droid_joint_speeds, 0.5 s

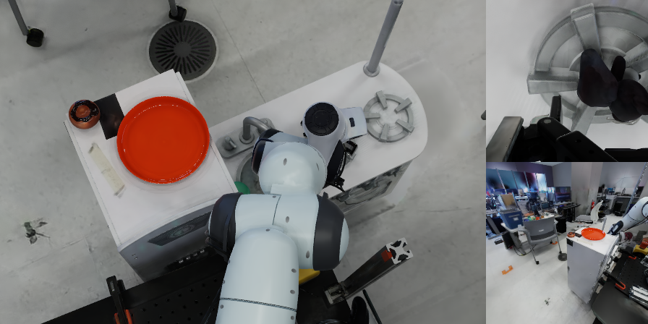R joints -29 86 -10 -71 10 172 17, 556 -442 -316, 16 -24 -96, 81 58 -2, 77. Camera 64 -32 1308, 30 -11 -95, -34 -94 0

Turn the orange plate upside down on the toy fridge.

[0.15, -0.60, -0.04, -0.67, 0.01, 0.06, -0.02, 0.14]
